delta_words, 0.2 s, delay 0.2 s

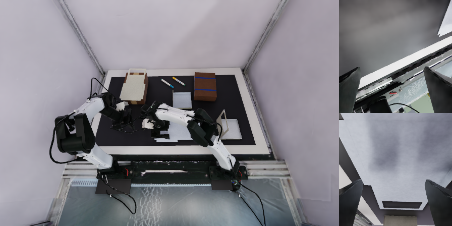R -37 816 337, 5 100 -3, -1 3 100, 89. L -277 781 344, 47 88 -3, 88 -47 -3, 89. Camera 855, -2 87 49, 100 3 0

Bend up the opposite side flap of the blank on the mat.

R left 4 down 9 near 30 cw 1 tipleft 3 open 1 L right 0 tipaway 0 open 1
